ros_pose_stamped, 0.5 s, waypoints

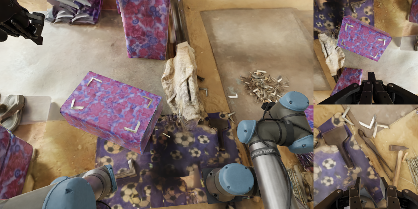R 175 -499 220, -5 0 -100, -51 -86 2, 43. L 320 250 734, 31 -4 -95, 6 100 -3, 0. Camera -84 -31 1069, 49 -3 -87, -7 -100 -1
right_pose: {position: {x: 0.1754, y: -0.4989, z: 0.2203}, orientation: {x: 0.963, y: -0.267, z: -0.025, w: 0.005}}
right_gripper: {position: 0.0434}
left_pose: {position: {x: 0.3198, y: 0.2501, z: 0.7340}, orientation: {x: 0.026, y: 0.987, z: -0.019, w: 0.155}}
left_gripper: {position: 0.0003}

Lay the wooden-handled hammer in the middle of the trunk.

right_pose: {position: {x: 0.1278, y: -0.5842, z: 0.1133}, orientation: {x: 0.959, y: -0.282, z: -0.008, w: 0.000}}
right_gripper: {position: 0.0439}
left_pose: {position: {x: 0.3199, y: 0.2503, z: 0.7339}, orientation: {x: 0.026, y: 0.987, z: -0.018, w: 0.155}}
left_gripper: {position: 0.0004}
